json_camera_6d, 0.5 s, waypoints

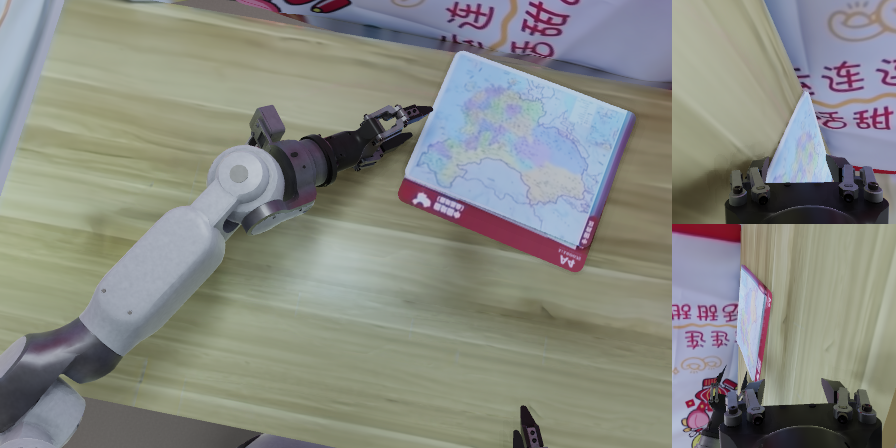R 233 253 1017, -6 -75 66, 3 66 75, 65. L 115 -143 1151, 77 -33 54, 37 -46 -81, 65. Camera 1110, 0 -27 -96
{"right": {"position": [0.233, 0.253, 1.017], "rotation": [0.997, -0.068, 0.019, 0.031, 0.661, 0.750], "gripper": 0.065}, "left": {"position": [0.115, -0.143, 1.151], "rotation": [-0.516, -0.825, 0.230, 0.367, -0.456, -0.811], "gripper": 0.065}}

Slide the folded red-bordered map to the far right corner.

{"right": {"position": [0.233, 0.254, 1.017], "rotation": [0.998, -0.067, 0.020, 0.029, 0.661, 0.750], "gripper": 0.065}, "left": {"position": [0.138, -0.128, 1.152], "rotation": [-0.505, -0.832, 0.231, 0.380, -0.454, -0.806], "gripper": 0.065}}
